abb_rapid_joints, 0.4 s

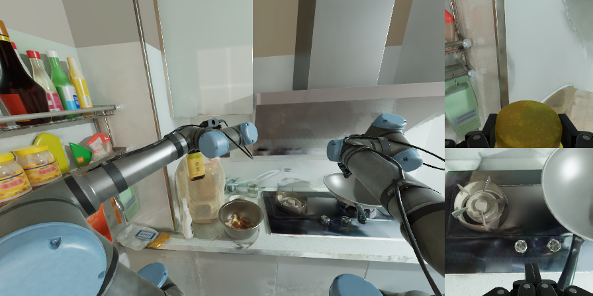R joints -99 -64 -113 -65 95 -8, 399 -480 379, 50 0 -87, 0 -100 0, 1. L joints -123 -69 -101 -101 161 -91, 344 220 541, 53 79 -31, 83 -56 0, 62. Camera -337 1 757, 95 12 -30, 11 -99 -6
T_ROB_R: MoveAbsJ [-99.0,-64.1,-112.8,-65.1,95.1,-8.2], vmax, fine, tool0;
T_ROB_R: g_MoveTo 0.6;
T_ROB_L: MoveAbsJ [-123.5,-69.1,-100.8,-101.4,160.5,-91.0], vmax, fine, tool0;
T_ROB_L: g_MoveTo 61.6;

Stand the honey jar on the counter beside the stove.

T_ROB_R: g_MoveTo 0.5;
T_ROB_L: MoveAbsJ [-130.0,-79.6,-104.0,-82.1,160.5,-85.0], vmax, fine, tool0;
T_ROB_L: g_MoveTo 22.1;
